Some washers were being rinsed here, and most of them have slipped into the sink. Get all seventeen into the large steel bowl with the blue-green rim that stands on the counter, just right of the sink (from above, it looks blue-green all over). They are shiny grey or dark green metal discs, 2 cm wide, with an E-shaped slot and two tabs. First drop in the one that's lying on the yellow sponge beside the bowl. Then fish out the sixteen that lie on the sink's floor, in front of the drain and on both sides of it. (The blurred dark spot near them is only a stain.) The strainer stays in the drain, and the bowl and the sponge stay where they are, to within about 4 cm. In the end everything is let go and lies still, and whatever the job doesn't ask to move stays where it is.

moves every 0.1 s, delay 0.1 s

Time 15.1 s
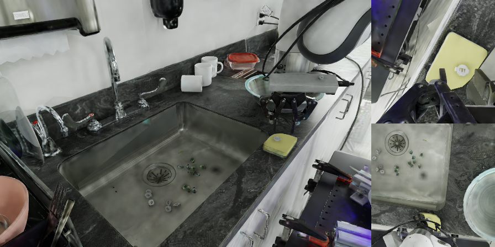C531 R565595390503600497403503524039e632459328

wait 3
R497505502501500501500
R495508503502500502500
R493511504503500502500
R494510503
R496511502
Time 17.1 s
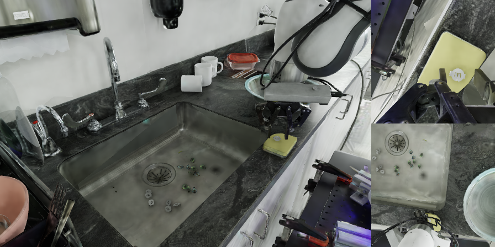C531 R562601391501600499403501522039e626458334

hold
hold
hold
hold
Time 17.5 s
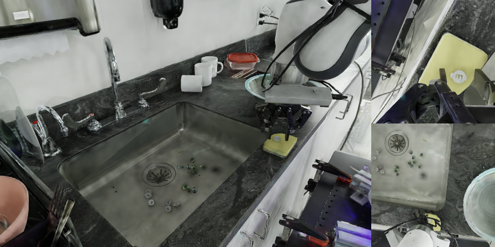C531 R563602391501600500403501523039e626458334

hold
hold
hold
hold
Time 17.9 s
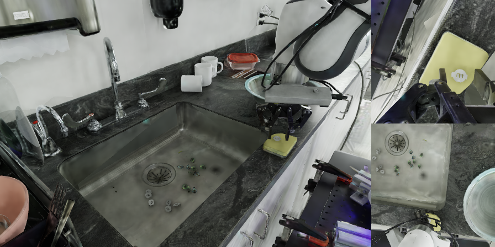C531 R563602391501600500403501524039e626458334

hold
R499499500500500500460
R499499500500500500460
R499499500500500500464
R499499500500500500473
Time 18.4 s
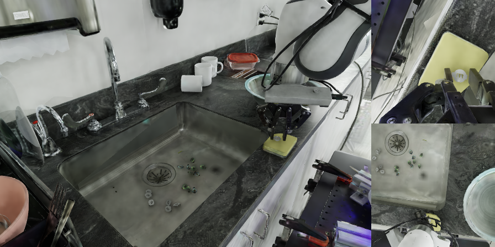C531 R563602391501600500403501524022e626458334

R499499500500500500483
R499499500500500500492
hold
hold
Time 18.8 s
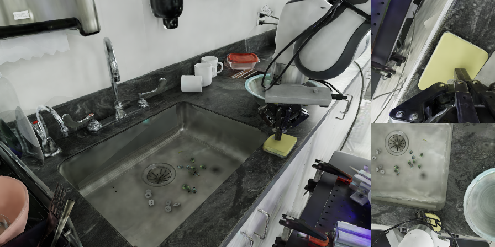C531 R563602391501600500403501524000e626458333

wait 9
R501487499499500500540
R501475499499500500540
R501476500500500500537
R501481501500500501528
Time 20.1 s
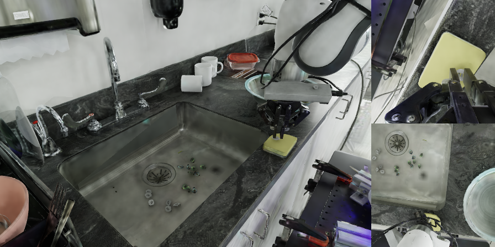C531 R562599391502600499403502524016e628458332

R502490500500500501519
R503496499499500500510
R503500498
R503501498
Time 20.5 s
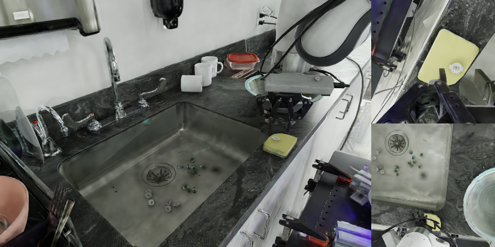C531 R562595391501600500403501524040e631459328

R502501499
hold
hold
hold
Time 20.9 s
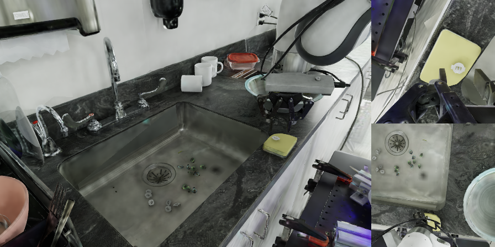C531 R563595391501600499403501525039e631459328

hold
hold
hold
hold
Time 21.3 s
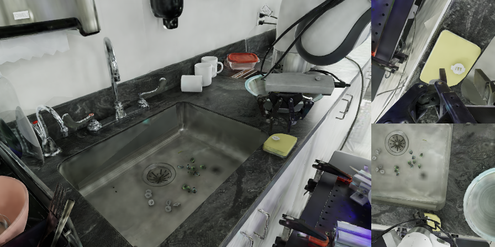C531 R563595391501600499403501524039e631459328

hold
hold
R499506502
R497510504
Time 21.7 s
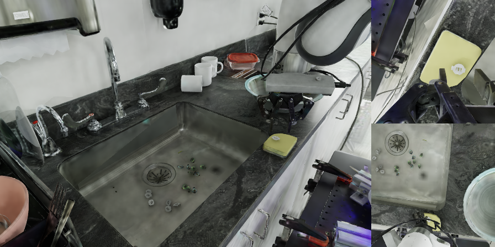C531 R563595391501600499403501524039e631459328

R496513505
R495515506
R496516505
R496515505
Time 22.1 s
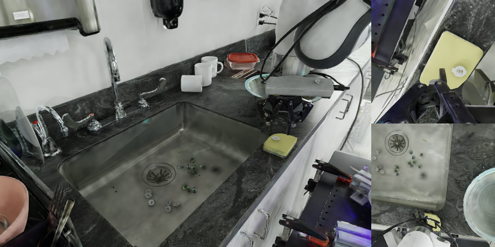C531 R563598391502600499403502524039e629458330

R496514505
R497514505
R497513505
R497510505
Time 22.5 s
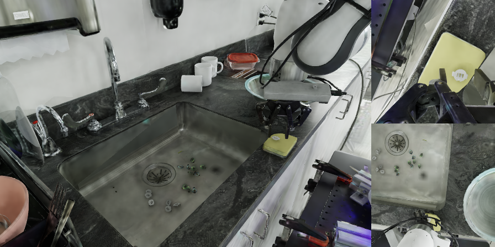C531 R562601391502600498403502524039e627458334

R498507505
R498505505
R497503505
R497503505
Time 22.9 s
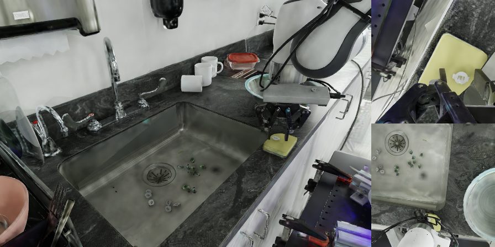C531 R562602391502600498403502524039e625458335

R498503505
R499503503
R500502503
hold
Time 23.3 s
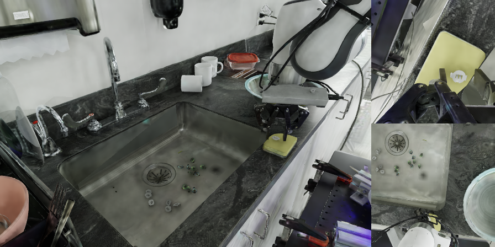C531 R562603392501600499403501524039e624457336

hold
hold
R499498500
R499498500
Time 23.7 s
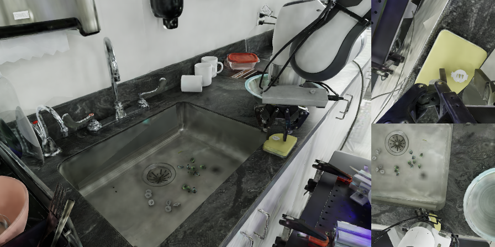C531 R562603392501600499403501523039e624457336

hold
hold
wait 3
R501499499500500500460
R501499499500500500460
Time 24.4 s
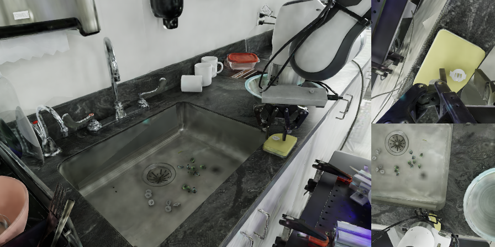C531 R562603392501600499403501523038e624457336

R501499499500500500464
R501499499500500500473
R501499499500500500479
R501499499500500500479
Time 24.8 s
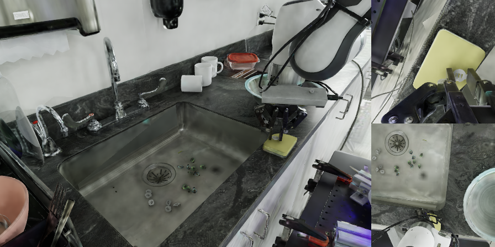C531 R562603392501600499403501523021e624457336

R501499499500500500479
hold
hold
hold
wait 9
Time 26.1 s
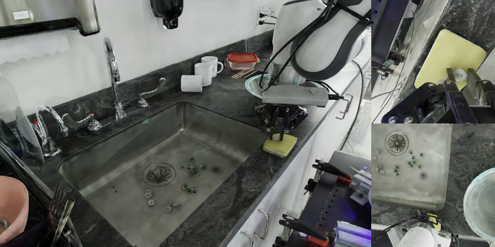C531 R562603392501600499403501523021e625458335

R499485500
R499470500
R505456518500502501490
R510446536501503501490
R515452546501504501490
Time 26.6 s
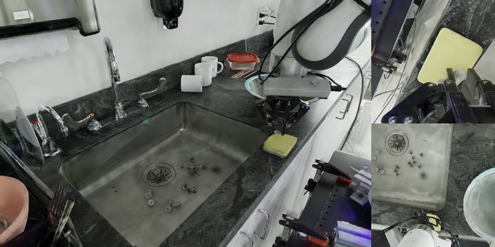C531 R563596393501600499403502524021e629458331

R518462550501504501490
R518474548500503500490
R517482547499503499490
R516487547498503499490
